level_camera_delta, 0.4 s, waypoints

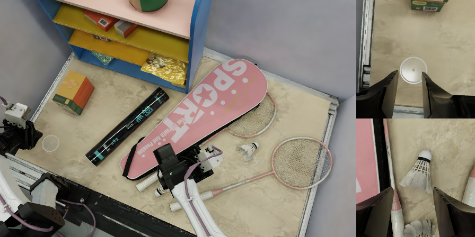R 63 941 124, 55 74 38, 49 8 -87, 54. L -504 910 234, 21 71 67, 96 -1 -29, 32. Camera 1047, 0 95 30, 100 0 0

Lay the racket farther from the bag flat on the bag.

R595497439499519483491 L500500500500500500501
